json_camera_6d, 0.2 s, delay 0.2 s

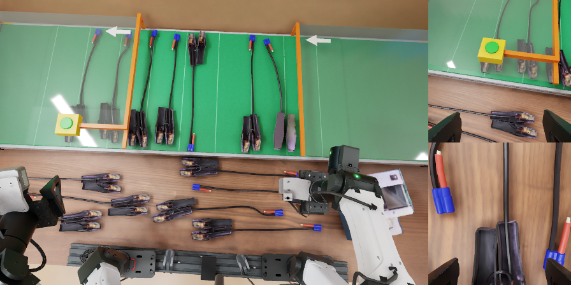R 246 146 789, -23 21 95, 5 -97 23, 66. L -362 87 571, -13 -58 80, 99 -13 6, 64. Camera 858, 2 -25 -97
{"right": {"position": [0.246, 0.146, 0.789], "rotation": [-0.971, -0.104, -0.216, 0.053, -0.972, 0.229], "gripper": 0.066}, "left": {"position": [-0.362, 0.087, 0.571], "rotation": [-0.073, -0.801, -0.594, 0.989, -0.134, 0.060], "gripper": 0.064}}

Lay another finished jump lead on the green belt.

{"right": {"position": [0.246, 0.153, 0.793], "rotation": [-0.973, -0.091, -0.211, 0.035, -0.966, 0.254], "gripper": 0.067}, "left": {"position": [-0.370, 0.083, 0.565], "rotation": [-0.087, -0.800, -0.594, 0.986, -0.156, 0.067], "gripper": 0.065}}
